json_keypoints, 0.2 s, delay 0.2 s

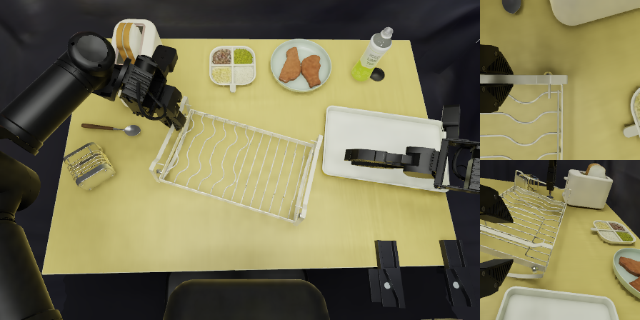R 391 -286 174, 29 76 -58, 5 -61 -79, 50. L 512 173 113, 4 -2 -100, -30 -95 0, 10. Camera 152 -2 870, 32 -1 -95, 0 -100 1
{"right": {"points": [356.4, -378.2, 243.3, 389.0, -265.1, 201.4, 392.7, -307.8, 146.6]}, "left": {"points": [507.1, 175.1, 232.8, 507.6, 158.6, 113.0, 516.7, 187.4, 112.9]}}

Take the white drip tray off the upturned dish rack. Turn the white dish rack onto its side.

{"right": {"points": [349.5, -355.6, 227.8, 387.0, -244.3, 185.3, 377.9, -283.9, 129.6]}, "left": {"points": [507.1, 175.1, 232.8, 509.2, 163.6, 113.0, 515.2, 182.6, 112.9]}}
